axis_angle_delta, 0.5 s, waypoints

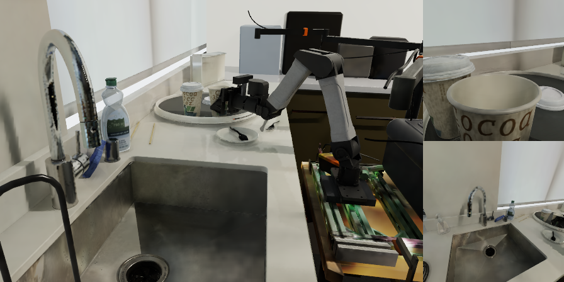R 455 -293 58, 84 -54 4, -54 -84 -2, 70. Camera 280 972 403, 15 -92 -36, -99 -16 1

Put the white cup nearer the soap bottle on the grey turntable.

position: -0.1 0.1 -0.4; rotation: 0.37 0.93 0.01 0.9; gripper: 7.4
